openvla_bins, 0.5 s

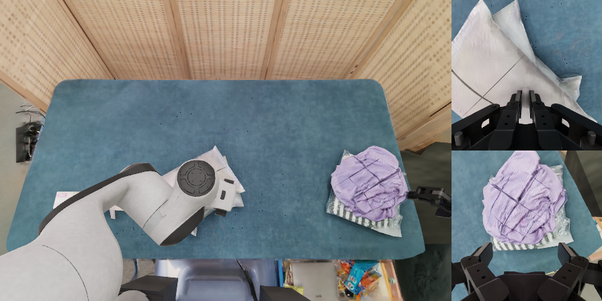R 517 139 636, -13 13 98, 87 49 5, 85. L -76 143 753, -7 29 95, -24 92 -30, 10. Camera 873, 0 -36 -93

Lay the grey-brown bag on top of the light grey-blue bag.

128 128 128 128 128 128 254 133 139 134 131 125 129 1
